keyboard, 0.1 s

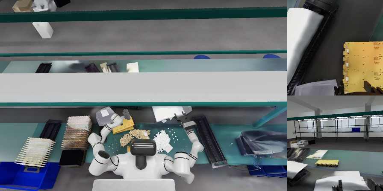R 283 1134 550, -25 25 93, 96 0 26, 64. L -255 1261 548, -8 93 35, 38 35 -86, 53. Camera 1346, -2 83 55, 100 3 0

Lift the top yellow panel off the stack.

L> a1 f6 k2 x40
